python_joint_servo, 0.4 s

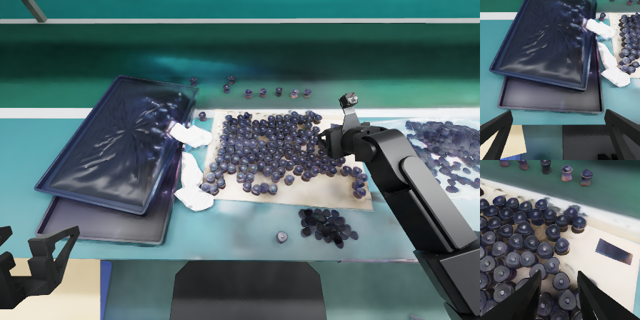R joints -7 26 18 -103 -27 -4 55, 555 -206 57, 67 22 -71, 31 -95 -1, 39. L joints -30 -2 55 146 51 -25 -85, 277 323 200, 71 0 -70, 0 -100 0, 99. Torso joints 78. Base. Camera 218 25 522, 49 1 -87, 0 -100 -1
right.servo_j([-0.117, 0.453, 0.321, -1.792, -0.469, -0.078, 0.958])
right.gripper.move(0.039)
left.servo_j([-0.521, -0.032, 0.965, 2.556, 0.888, -0.440, -1.475])
left.gripper.move(0.099)
torso.move(0.078)
base.move(0.000, 0.000, 0.000)

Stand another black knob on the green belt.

right.servo_j([0.021, 0.481, 0.292, -1.919, -0.450, -0.114, 0.947])
